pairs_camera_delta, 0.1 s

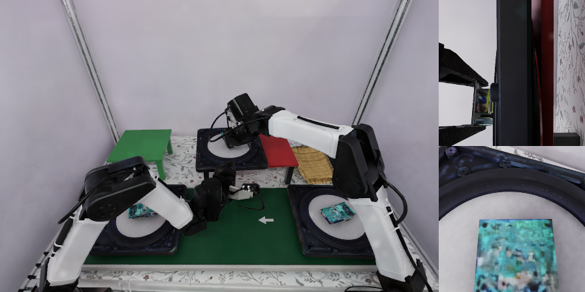R 50 -24 829, -26 17 95, 92 -25 30, 49. L 42 84 766, 36 -57 74, 2 80 61, 64. Camera 667, -2 -80 -60

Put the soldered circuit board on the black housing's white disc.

R: position x=-4 y=+12 z=+5 rotation rx=-0.2 ry=-0.3 rz=-0.5 grip=-7 | L: position x=+0 y=+0 z=+0 grip=+1
